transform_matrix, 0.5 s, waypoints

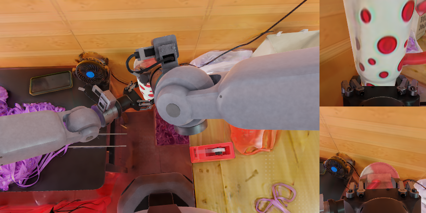R 477 -2 273, 65 15 -75, 23 -97 0, 56. L 488 -3 77, 51 -73 -46, -82 -57 0, 79. Camera 174 3 796, 32 -3 -95, -9 -100 1
right matrix: 0.726 0.230 0.648 0.477 0.175 -0.973 0.149 -0.002 0.665 0.005 -0.747 0.273; gripper: 0.056
left matrix: 0.260 -0.820 0.510 0.488 -0.375 -0.573 -0.729 -0.003 0.890 -0.001 -0.456 0.077; gripper: 0.079

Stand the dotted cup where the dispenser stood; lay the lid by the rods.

right matrix: 0.663 0.453 0.596 0.478 0.340 -0.891 0.300 -0.003 0.667 0.004 -0.745 0.274; gripper: 0.015
left matrix: 0.260 -0.820 0.510 0.489 -0.375 -0.573 -0.729 -0.002 0.890 -0.002 -0.456 0.078; gripper: 0.039
